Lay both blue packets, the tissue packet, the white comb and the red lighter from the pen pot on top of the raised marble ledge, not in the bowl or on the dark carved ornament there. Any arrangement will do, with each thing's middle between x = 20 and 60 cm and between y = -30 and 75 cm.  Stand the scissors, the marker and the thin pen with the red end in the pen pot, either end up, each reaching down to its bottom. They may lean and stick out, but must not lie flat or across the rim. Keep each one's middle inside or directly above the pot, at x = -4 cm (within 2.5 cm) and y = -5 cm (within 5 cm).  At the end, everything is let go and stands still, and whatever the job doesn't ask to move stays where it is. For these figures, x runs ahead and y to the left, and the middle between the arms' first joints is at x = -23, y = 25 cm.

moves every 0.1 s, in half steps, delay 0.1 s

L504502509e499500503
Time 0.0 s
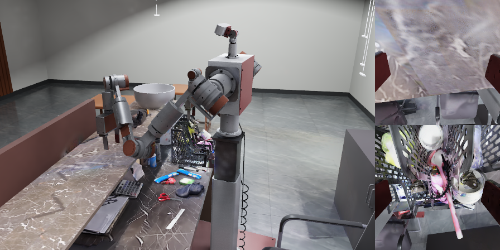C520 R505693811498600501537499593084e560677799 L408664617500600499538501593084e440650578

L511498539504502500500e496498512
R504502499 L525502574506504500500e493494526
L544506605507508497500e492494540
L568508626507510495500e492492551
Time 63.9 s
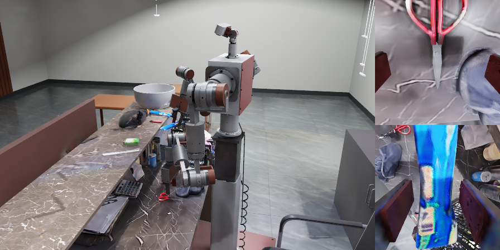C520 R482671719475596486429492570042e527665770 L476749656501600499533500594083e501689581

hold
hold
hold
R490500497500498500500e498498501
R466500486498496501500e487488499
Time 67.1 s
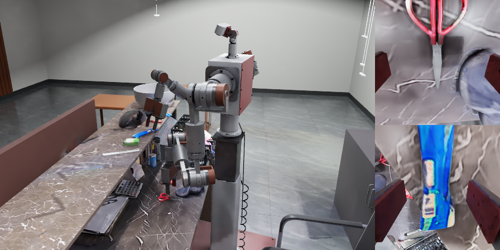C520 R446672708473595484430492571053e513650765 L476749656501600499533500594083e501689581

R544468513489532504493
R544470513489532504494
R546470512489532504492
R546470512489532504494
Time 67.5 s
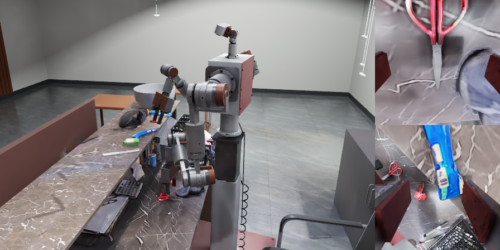C520 R457664711465592484452497588043e517655764 L476749656501600499533500594083e501689581

R545470510488530507493
R545470510488530507494
R543470511489532504493
R541472511489530504495
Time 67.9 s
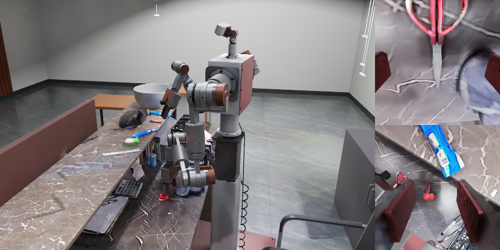C520 R465659713458589485472503596034e520658762 L476749656501600499533500594083e501689581

R533478508491522504495
R526484507493518503500e496498506
R512492504496510501500e494494511
R501498502
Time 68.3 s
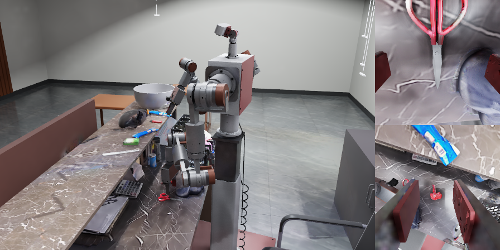C520 R470655715454587485485509598030e521659761 L476749656501600499533500594083e501689581

hold
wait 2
R499518503500504496500e504506500
R494570511501516482500e519522505
R492638523506530467500e540540510
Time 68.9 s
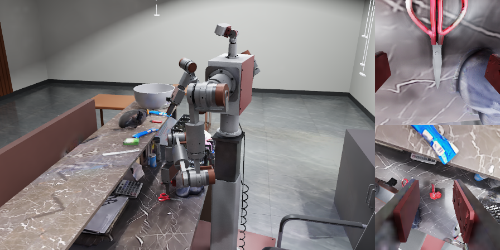C520 R469665716461592490493508599030e526663763 L476749656501600499533500594083e501689581

R504702537513542458500e559556513
R531748556520548453500e574564518
R565768575528548452500e583564518
R596762589534544456500e586558515
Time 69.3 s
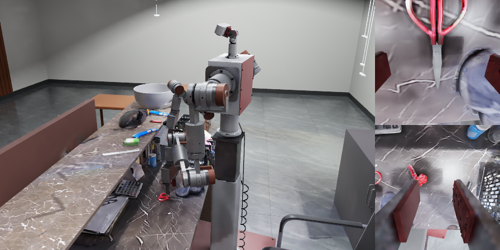C520 R477716729494599514528488595030e538674765 L476749656501600499533500594083e501689581

R614730590535536464500e581550513
R607676580530526473500e567536512
R573602553517514484500e542522507
R530538520507504495500e517508504
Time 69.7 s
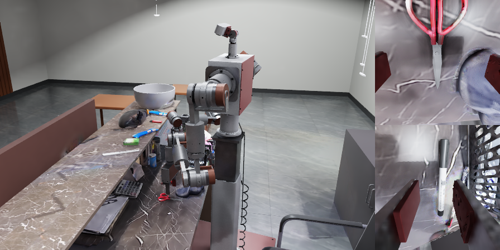C520 R496748743514594531539466586030e549680767 L476749656501600499533500594083e501689581

R506508504
hold
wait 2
R501506502500500500495
R501514504500500500495
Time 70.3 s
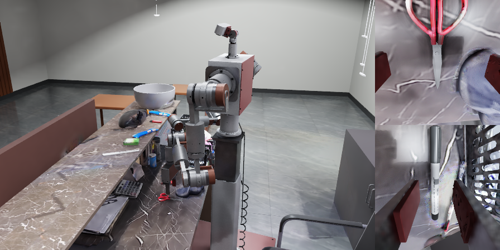C520 R495748743513594531539467586027e551681768 L476749656501600499533500594083e501689581

R502518506
R502518506
R504518505
R504520505
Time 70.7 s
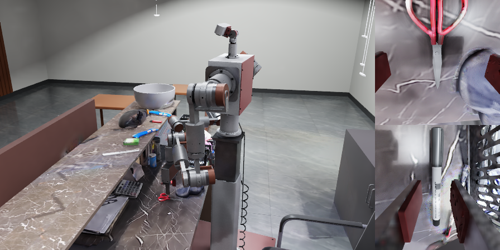C520 R496752744513594531539467586025e552682768 L476749656501600499533500594083e501689581

R504520505498500501500
R502518506
R503518507
R505518507
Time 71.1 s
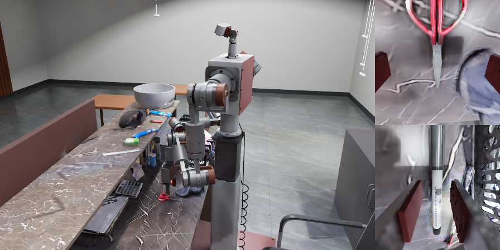C520 R496756745512595530540467586025e553682769 L476749656501600499533500594083e501689581

R503512503
R501512504
R502516506
R505518507
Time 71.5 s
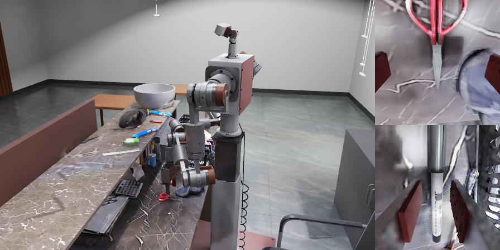C520 R497759746513595530540468586025e554683769 L476749656501600499533500594083e501689581

R503518507
R502512506
R501506502
R502504499
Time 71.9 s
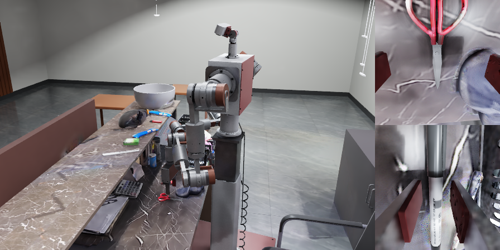C520 R497761747513595530540467586025e555683769 L476749656501600499533500594083e501689581

R500504500
hold
R500504500
hold
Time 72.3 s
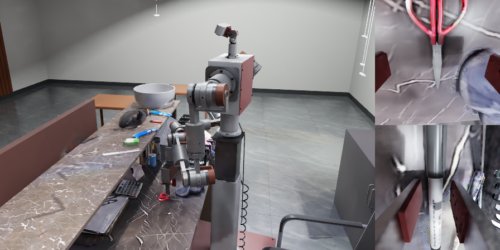C520 R497762747513595530540467586025e555683769 L476749656501600499533500594083e501689581

R500504500
hold
R500502500
R500500500
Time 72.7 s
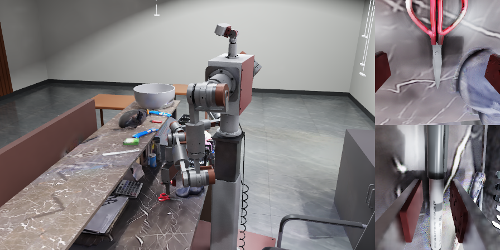C520 R497762747513594530539467586024e555683769 L476749656501600499533500594083e501689581

hold
R500498500
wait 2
R501502502500500500495
R503504501500500500495
R501502502500500500491
R500500500500500500491
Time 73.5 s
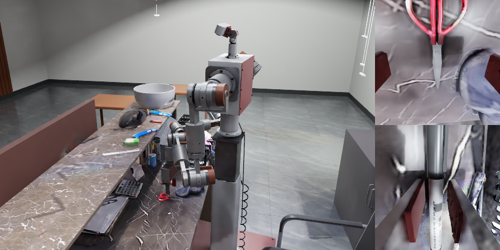C520 R497762747513595530539467586016e555683769 L476749656501600499533500594083e501689581

R500500500500500500492
R500500500500500500494
R500500500500500500495
R500500500500500500495
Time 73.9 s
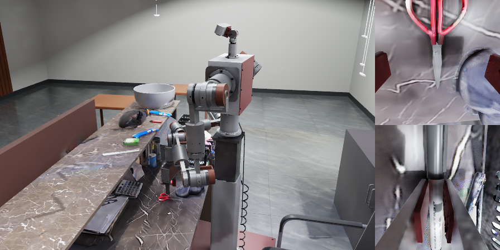C520 R497762747513595530539467586012e555683769 L476749656501600499533500594083e501689581

R500500500500500500495
R496470491500500500506
R493440481
R493460488
R496488495
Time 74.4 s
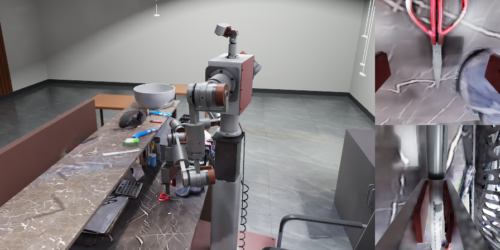C520 R497755745513594531539467586012e554683769 L476749656501600499533500594083e501689581

hold
hold
R509480490
R516458481501500502500
R526458483500496517500
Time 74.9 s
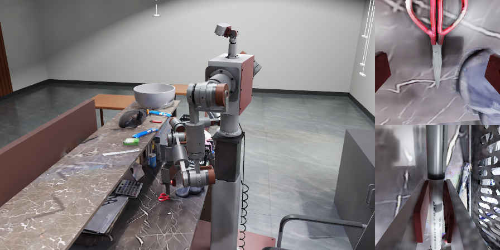C520 R498751743512594531539467586012e556683770 L476749656501600499533500594083e501689581

R533464487501494530500
R541474494503494533500
R539476495501492534500
R538478498501492534500
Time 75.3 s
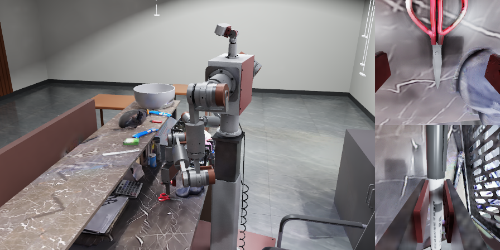C520 R505743740484594531543478588012e572687775 L476749656501600499533500594083e501689581

R537478496502492536500
R539476495502492536500e605512514
R539476495503492533500e614510506
R542478496503494533500
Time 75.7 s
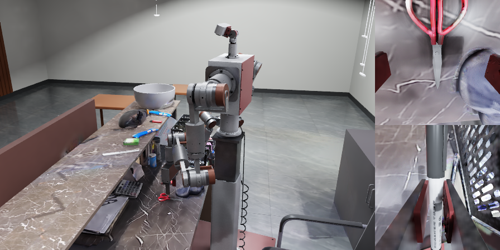C520 R512738739462587531542487590012e589689780 L476749656501600499533500594083e501689581

R538476498501492534500
R538474502503492533500e614488521
R536474505503492535500e624480513
R542474507503492533500
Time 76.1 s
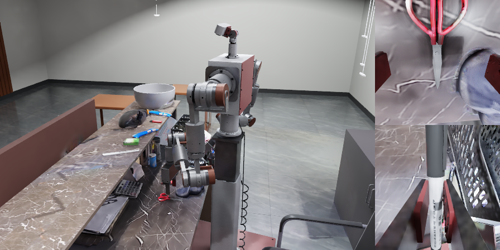C520 R520732740436571529539498592012e612686786 L476749656501600499533500594083e501689581

R538472515504490533500
R535470523505490535500e602460534
R534470525505490535500e607454526
R540470529507490534500
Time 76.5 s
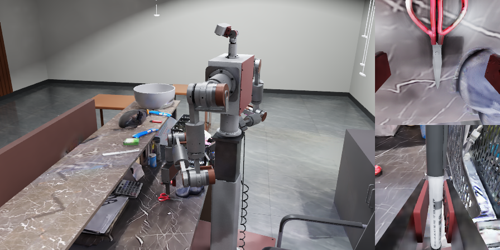C520 R526726743420554526533505594012e629680793 L476749656501600499533500594083e501689581

R535468533509490533500
R534468536509490533500e565452534
R533466539509490533500e569450522
R536468537509490533500
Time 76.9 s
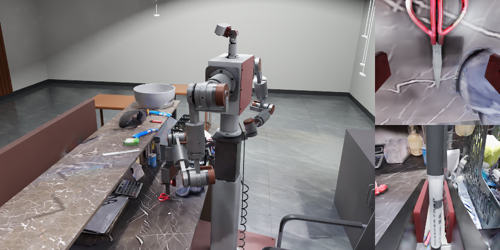C520 R533719750407530522525508596012e642671800 L476749656501600499533500594083e501689581

R535466538509490533500
R533466539509490533500e538464515
R533466539509490533500e532470511
R533466534509490533500
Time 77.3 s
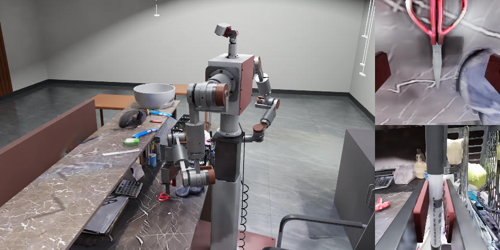C520 R540711758401505516516508598012e650664803 L476749656501600499533500594083e501689581

R530466533508490531500
R524474527506492526500e513490499
R520480522506496519500e513492490
R511490511504498509500
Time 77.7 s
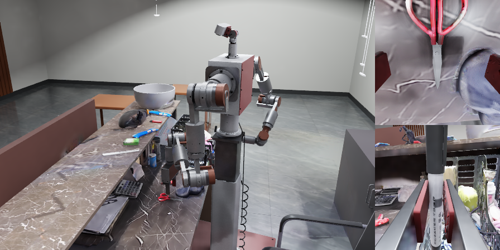C520 R545706764402485511510506599012e652661805 L476749656501600499533500594083e501689581

R503496501
hold
hold
R498512501
R498524501
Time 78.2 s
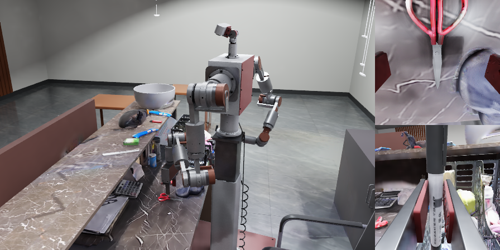C520 R545707765402484510510506599012e653661803 L476749656501600499533500594083e501689581

R498528501e509510468
R498526501e514508460
R500528500
R498528501
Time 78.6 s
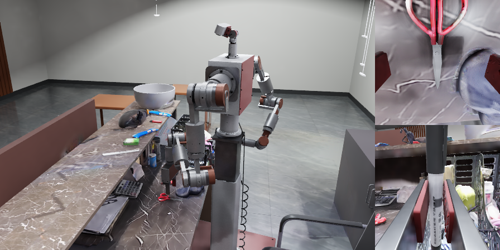C520 R545712765402484510509506599012e654663799 L476749656501600499533500594083e501689581

R498522501
R498522501e510508461
R498526501e513508452
R500530500
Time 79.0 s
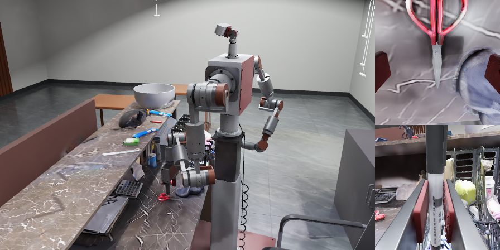C520 R545717766402484510510506599012e653666794 L476749656501600499533500594083e501689581

R498528501
R498528501
R498528501e493514471
R498522501e499510470
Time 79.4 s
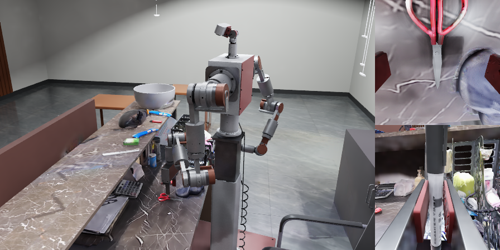C520 R544724766402484510509506599012e652668789 L476749656501600499533500594083e501689581

R498522501
R496526501
R494526502
R494526502
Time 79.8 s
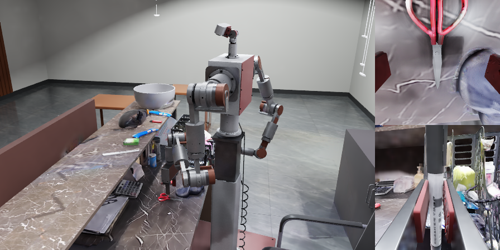C520 R544729767402484511510506599012e649671785 L476749656501600499533500594083e501689581

R496526501
R496526501
R494528502
R494528502
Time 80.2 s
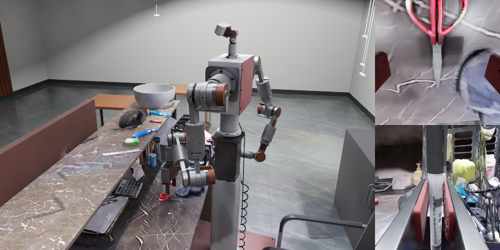C520 R543735767402484510510506599012e646674783 L476749656501600499533500594083e501689581

R496516501
R496516501e490510480
R497524503e483514474
R498516501
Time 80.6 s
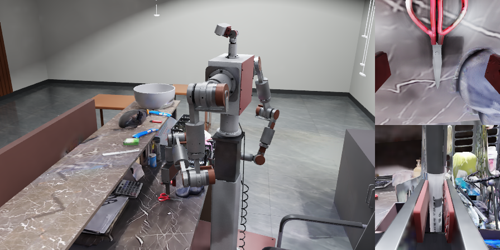C520 R543740768402485510509506599012e643676780 L476749656501600499533500594083e501689581

R497504499500500500515
R499500498500500500515
R500500500500500500507
hold
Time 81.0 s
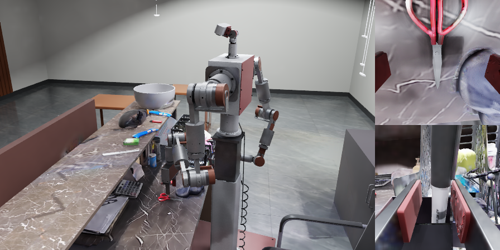C520 R543740768402485510510506599026e642677779 L476749656501600499533500594083e501689581

hold
hold
R523484497
R543470495
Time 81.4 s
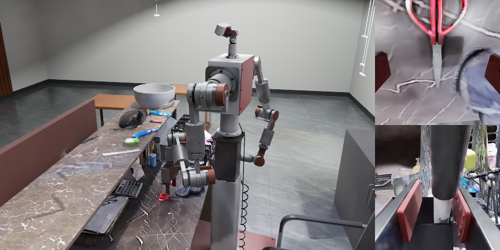C520 R545738767402484511510506599026e646674780 L476749656501600499533500594083e501689581

R571458493
R585446492
R557446481499506487500
R522450470498514475500
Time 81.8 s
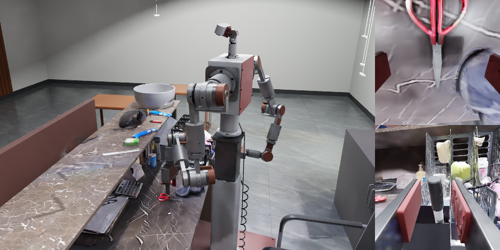C520 R557728765402487512511505599026e656666781 L476749656501600499533500594083e501689581

R492458464496516469500
R477466464496516467500
R471468464496518467500
R470470463495518465500
